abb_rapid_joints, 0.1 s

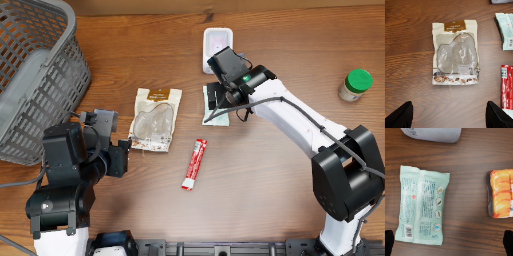R joints 32 112 87 -45 10 25, 403 -33 114, 39 2 -92, 6 -100 0, 97. L joints 6 47 53 -56 11 12, 235 242 241, 64 -11 -76, -17 -99 0, 59. Camera 24 34 915, 34 5 -94, 0 -100 -5
T_ROB_R: MoveAbsJ [32.0,112.5,86.9,-45.1,10.5,25.4], vmax, fine, tool0;
T_ROB_R: g_MoveTo 96.8;
T_ROB_L: MoveAbsJ [6.1,47.3,52.7,-56.0,10.7,11.6], vmax, fine, tool0;
T_ROB_L: g_MoveTo 59.2;

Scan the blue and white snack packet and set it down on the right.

T_ROB_R: MoveAbsJ [35.4,115.3,89.7,-46.7,12.9,31.0], vmax, fine, tool0;
T_ROB_R: g_MoveTo 98.2;
T_ROB_L: g_MoveTo 59.6;
